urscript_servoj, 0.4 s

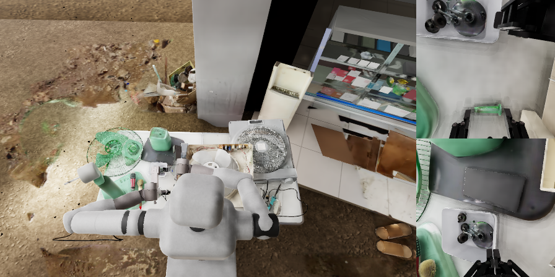R joints 51 -4 -86 -69 124 10 -50, 381 227 41, 24 49 -84, 4 -87 -50, 1. L joints -8 70 55 -131 -110 17 59, 251 232 21, 29 -9 -95, 10 -99 13, 49. Camera -157 -31 1347, 51 0 -86, 2 -100 1
servoj([0.8922, -0.0635, -1.4968, -1.1979, 2.1624, 0.1745, -0.8775]) # right
rq_move(251) # right
servoj([-0.1336, 1.2264, 0.9552, -2.2809, -1.9167, 0.2919, 1.0243]) # left
rq_move(76) # left

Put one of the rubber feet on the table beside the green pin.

rq_move(255) # right
servoj([-0.2439, 1.2575, 0.8738, -2.2513, -2.0229, 0.4278, 1.0598]) # left
rq_move(108) # left
